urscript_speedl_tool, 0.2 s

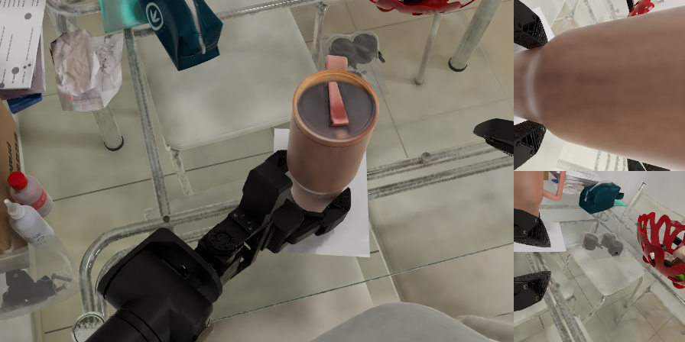R 323 738 404, -58 61 53, 71 70 -3, 32. L 107 822 388, 64 36 67, 72 0 -69, 80. Camera 863, 0 90 43, 100 0 0

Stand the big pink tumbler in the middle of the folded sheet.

speedl(in_tool([0.000, 0.000, 0.000, 0.00, 0.00, 0.00]), a=5) # right
rq_move(166) # right
speedl(in_tool([0.002, 0.001, -0.001, 0.01, 0.04, 0.02]), a=5) # left
rq_move(0) # left
